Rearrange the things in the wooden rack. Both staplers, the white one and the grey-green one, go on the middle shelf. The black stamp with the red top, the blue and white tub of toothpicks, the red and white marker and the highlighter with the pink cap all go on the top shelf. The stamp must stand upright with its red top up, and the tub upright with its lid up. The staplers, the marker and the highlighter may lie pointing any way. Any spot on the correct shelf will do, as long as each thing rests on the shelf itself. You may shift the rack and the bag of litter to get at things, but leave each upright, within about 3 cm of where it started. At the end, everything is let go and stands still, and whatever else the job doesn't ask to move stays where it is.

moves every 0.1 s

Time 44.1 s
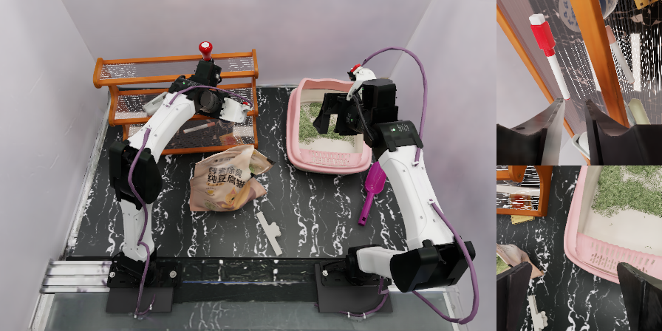C560 R556671382473558577596523516087 L469696419518583552475556421022

L492525516489499515500
L492521512490500511500
L492512512492500509500
L496505514495500506500
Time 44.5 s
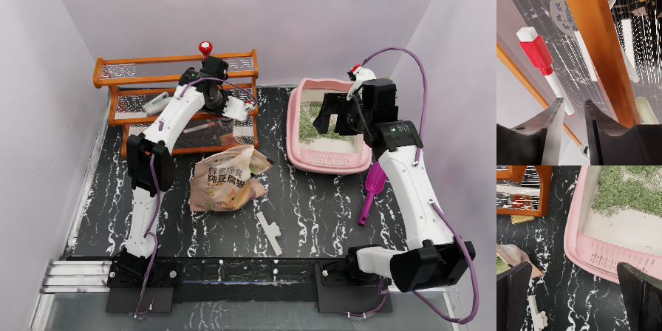C560 R556671382473558577596523516087 L469701426509588546469547417022

L496505518497499505500
L498514517498499503500
L499522515499499503500
L498517506499499502492
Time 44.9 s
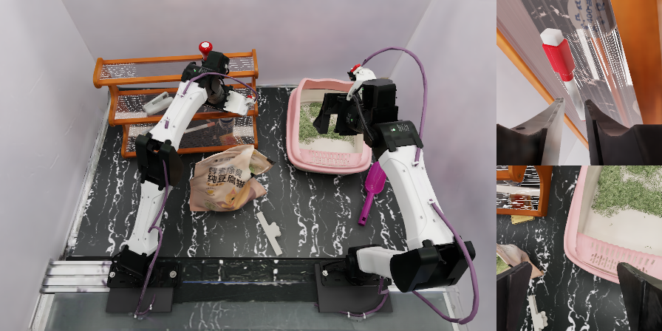C560 R556671382473558577596523516087 L470702431508588547469547417022

L498509503500499502492
L498508501500499502491
L498505499
L499506494497500501495
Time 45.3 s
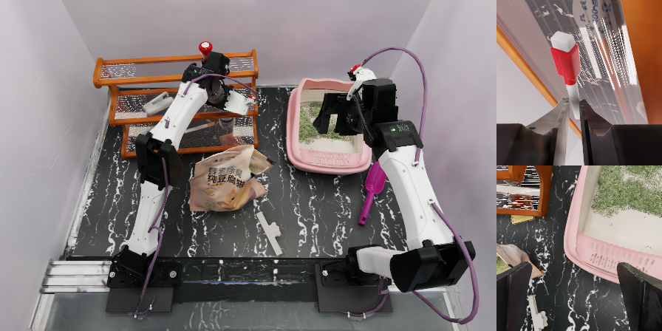C560 R556671382473558577596523516087 L470703432508587549469549418011

L501506491495501500500
L499505493497500501500
L498504495
L498503495498500501495
